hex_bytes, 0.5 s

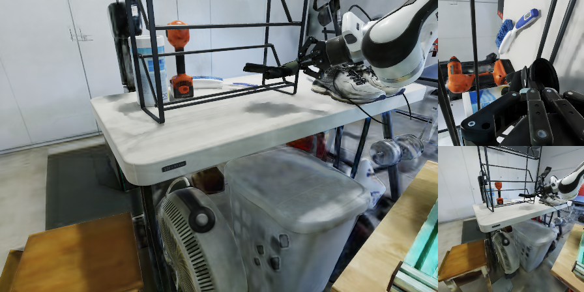R 229 130 837, -74 37 57, 28 93 -23, 3. Camera 255, -1 44 90, 100 1 0

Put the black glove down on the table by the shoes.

8E8A645C97967BD726FFF
